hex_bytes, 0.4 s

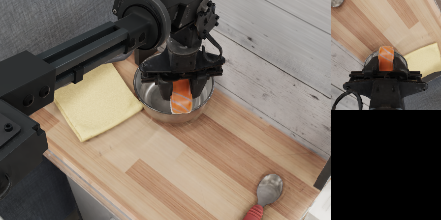R 19 484 371, -1 100 8, -99 0 -12, 28. Camera 591, 0 82 57, 100 0 0

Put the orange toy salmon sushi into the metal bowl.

6E382F86480A7817F5FFF
